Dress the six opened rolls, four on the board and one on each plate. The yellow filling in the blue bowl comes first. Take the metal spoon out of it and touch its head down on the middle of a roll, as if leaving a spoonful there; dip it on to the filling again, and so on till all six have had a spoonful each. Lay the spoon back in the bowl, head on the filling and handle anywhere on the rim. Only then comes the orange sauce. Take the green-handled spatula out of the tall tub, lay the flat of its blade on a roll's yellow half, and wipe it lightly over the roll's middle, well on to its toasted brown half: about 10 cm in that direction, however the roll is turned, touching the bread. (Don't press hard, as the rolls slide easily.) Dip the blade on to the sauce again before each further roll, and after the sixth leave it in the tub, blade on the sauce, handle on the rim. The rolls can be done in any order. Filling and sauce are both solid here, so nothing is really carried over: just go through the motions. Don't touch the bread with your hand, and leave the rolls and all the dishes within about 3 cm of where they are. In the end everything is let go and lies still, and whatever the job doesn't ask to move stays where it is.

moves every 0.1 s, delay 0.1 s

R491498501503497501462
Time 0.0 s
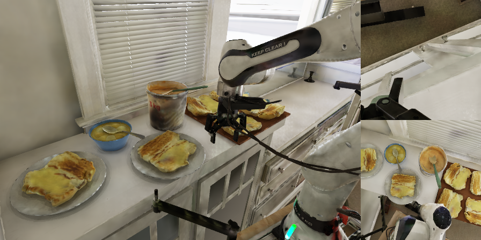C531 R539625418497597477405490471088e616520348

R483496502505494501462
R464491504511486503465
R448486507515481504476
R433482509519475506486
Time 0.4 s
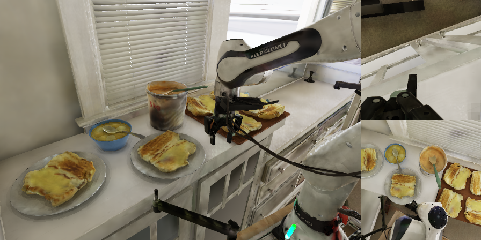C531 R534624418496598482407490465059e616520348

R425480511520473508500
R420480512520471509500
R419480513520471510500
R418480513519470512500
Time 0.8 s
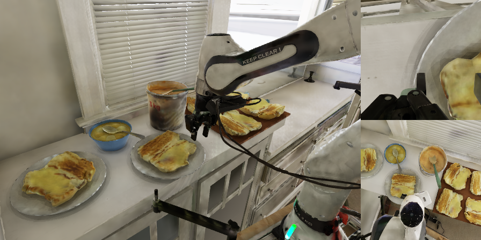C531 R514618420490599501420493441050e613519350

R417480513518470513500
R417480513516471515500
R416480512515471516500
R421482511513473516500
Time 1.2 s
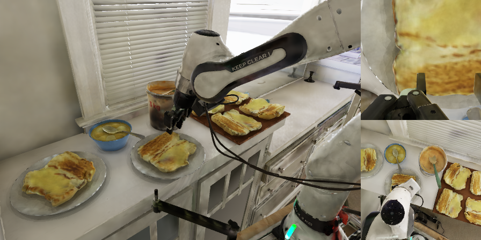C531 R491612423473595515441496419050e608518356

R425483511512475515500
R437486509509479513500
R447488508507483511500
R464491506504488508500
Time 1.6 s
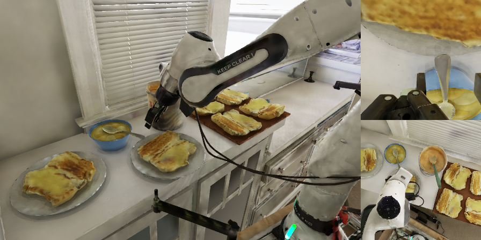C531 R472608425456588518462500408050e601517363

R477493505502493505500
R486495503500496503500
R490494502500498503500
R492494502500498502500
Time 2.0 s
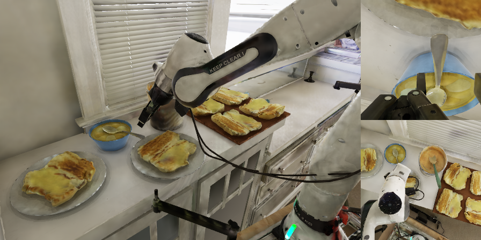C531 R466607426452586517468501405050e598517367

R492495502
R494496502
R495498501
R497500501
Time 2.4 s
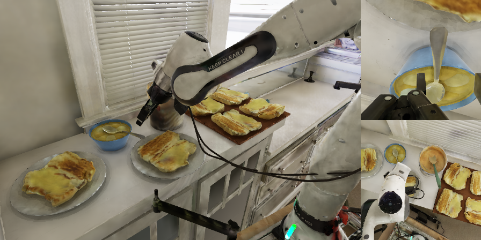C531 R465606426450585516469500405050e597517368

hold
hold
hold
hold
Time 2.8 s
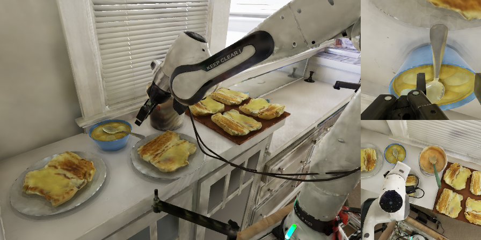C531 R464606426450585516470500405050e596517368

hold
R500509501500500500495
R498519502500500500495
R496535503
R495549504
R496551503
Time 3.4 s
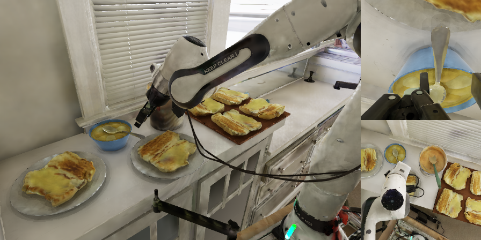C531 R463610427450585516469500405045e594517371

R497548501
R498535500
R499524499
R501513498
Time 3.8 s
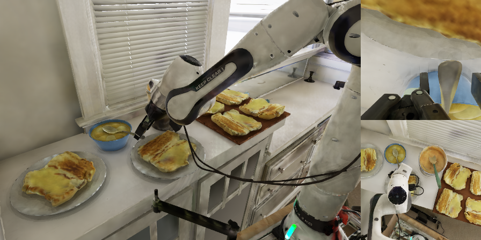C531 R461623428450585515469498405045e587519377

R502506497
R503502497
R504501497
R504501497
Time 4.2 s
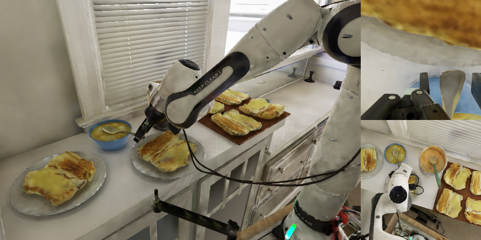C531 R461626429450585515469498405045e585519378

R504501497
R504501497
R504501498
R504500500
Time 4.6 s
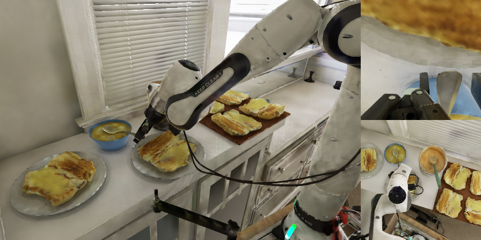C531 R460626428450585515470500404045e585519378

R504499501
R504498502
R503497501
R502497500
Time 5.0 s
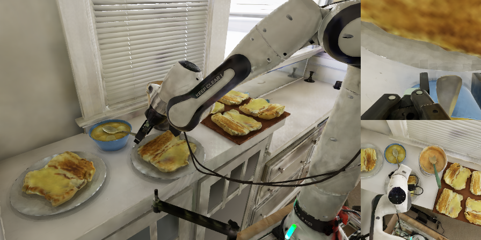C531 R461626428450585516470500405045e586519378

R501498499
hold
hold
hold
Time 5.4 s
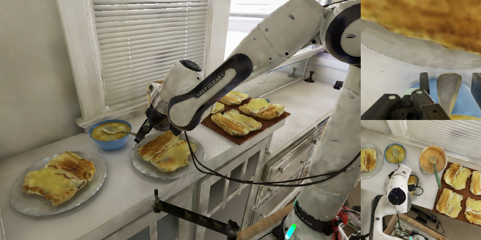C531 R462626428450585516469500405045e586519377

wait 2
R500501500500499500460
R500501500500499500460
R500501500500499500460
R500500500500499500469
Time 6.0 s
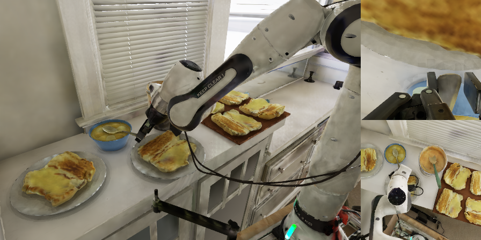C531 R462626428450585516469500405027e586519377

R500500501500499500477
R500500501500499500478
R499500500500500500478
hold
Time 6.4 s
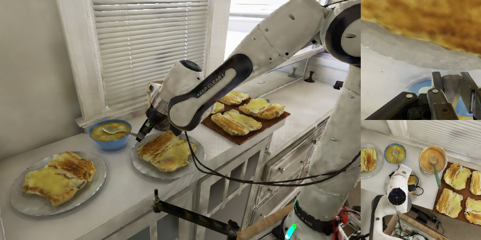C531 R462626428450585516470500405022e586519377

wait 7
R498492497
R497484494
R491474478
R485467463499500499490
